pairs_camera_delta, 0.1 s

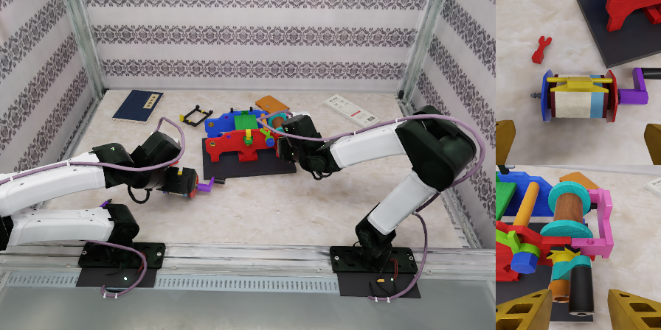R 126 -57 1087, -10 -23 97, 99 -9 8, 39. L -198 31 1003, 17 4 99, 97 14 -17, 92. Camera 820, 0 -73 -69

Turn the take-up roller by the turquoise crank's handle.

R: position x=+0 y=+0 z=+0 rotation rx=-0.1 ry=-0.1 rz=+0.0 grip=-2 | L: position x=+0 y=+0 z=+0 grip=+1
